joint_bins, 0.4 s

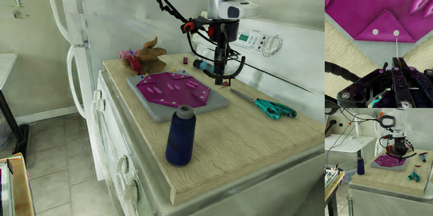R joints 4 20 -8 -95 -4 118 52, 669 -58 130, 5 -11 -99, 82 58 -2, 6. Camera 217 -372 348, 52 67 -53, 81 -59 5

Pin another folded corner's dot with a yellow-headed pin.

129 128 128 127 128 129 128 1
